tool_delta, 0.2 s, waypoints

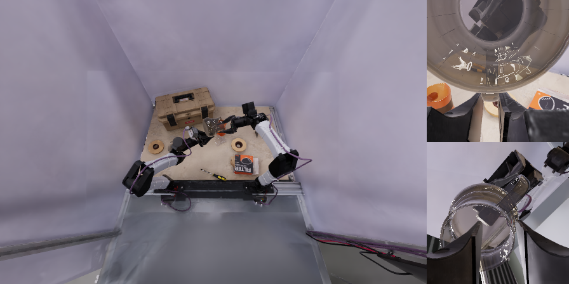R 45 634 441, -91 42 2, 29 66 -70, 39. L -4 687 427, 88 -24 42, 42 -5 -91, 15. Camera 961, 1 88 48, 100 -1 0

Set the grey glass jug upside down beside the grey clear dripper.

R503503496498500503501 L505498500501501501485
